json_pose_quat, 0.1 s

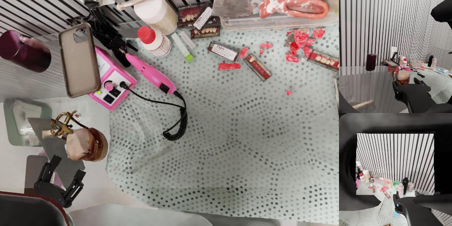R 241 -426 234, 76 29 -58, 37 -93 1, 66. L 107 239 67, 90 -37 -22, -34 -92 16, 65. Camera 158 -200 727, 9 32 -94, 4 -95 -32
{"right": {"position": [0.241, -0.426, 0.234], "rotation": [0.080, -0.872, -0.170, -0.452], "gripper": 0.066}, "left": {"position": [0.107, 0.239, 0.067], "rotation": [0.172, 0.774, -0.088, 0.602], "gripper": 0.065}}

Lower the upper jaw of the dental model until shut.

{"left": {"position": [0.094, 0.245, 0.070], "rotation": [0.171, 0.775, -0.089, 0.602], "gripper": 0.066}}
